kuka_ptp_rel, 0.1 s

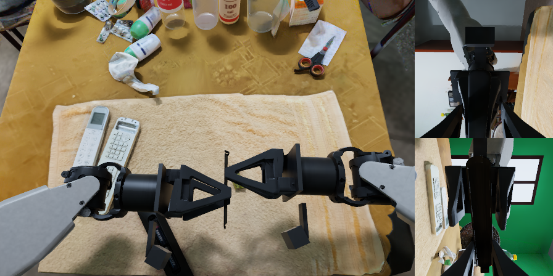R joints -46 -49 88 96 52 30 -31, 443 27 159, -1 100 0, 0 0 100, 17. L joints 18 52 -57 -100 -64 -44 -28, 409 41 155, 0 -100 0, -1 0 -100, 39. Camera 338 41 584, 35 6 -93, 5 -100 -5

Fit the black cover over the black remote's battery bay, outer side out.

R: GRIP(14.8)
L: PTP_REL {A1 -0.12, A2 -0.07, A3 0.13, A4 -0.03, A5 0.01, A6 -0.15, A7 0.14}
L: GRIP(33.8)
